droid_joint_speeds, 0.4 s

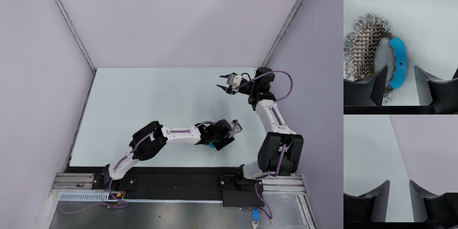R joints -7 85 64 -1 -67 -60, 409 -204 289, 46 87 -16, 71 -26 65, 37. L joints -69 133 100 -14 -2 -2, 210 -234 48, 28 -63 -72, -92 -40 -1, 49. Camera -184 8 967, 52 2 -86, 1 -100 -1

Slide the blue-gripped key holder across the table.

[0.00, 0.00, 0.00, 0.00, 0.00, 0.00, 0.58, -0.01, 0.03, -0.05, 0.05, 0.03, 0.03, 0.41]
